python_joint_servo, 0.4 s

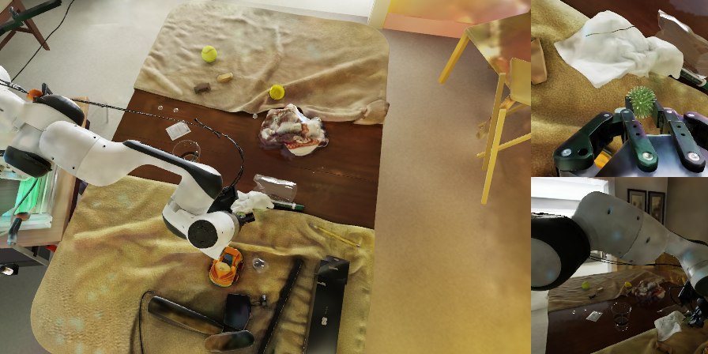R joints -35 68 9 -49 21 113 39, 734 -298 92, 22 42 -88, 94 14 30, 28. Camera 785 -743 1252, 3 46 -89, 100 -7 0
arm.servo_j([-0.603, 1.185, 0.154, -0.857, 0.362, 1.972, 0.688])
arm.gripper.move(0.028)

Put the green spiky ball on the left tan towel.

arm.servo_j([-0.595, 1.131, 0.159, -0.910, 0.361, 1.971, 0.682])
arm.gripper.move(0.000)
